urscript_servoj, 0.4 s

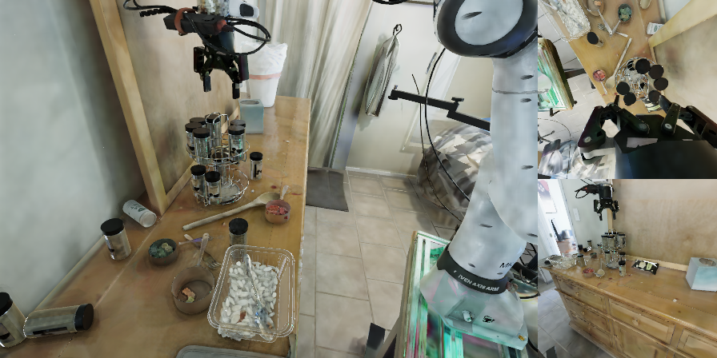R joints 7 21 -4 -72 1 91 97, 659 48 315, -2 0 -100, 100 -5 -2, 87. Camera 233 606 515, 37 -76 -54, -88 -48 6
servoj([0.1262, 0.3648, -0.0649, -1.2522, 0.0135, 1.5954, 1.6999])
rq_move(1)

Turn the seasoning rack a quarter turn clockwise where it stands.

servoj([0.1273, 0.3456, -0.0659, -1.2624, 0.0084, 1.6008, 1.7000])
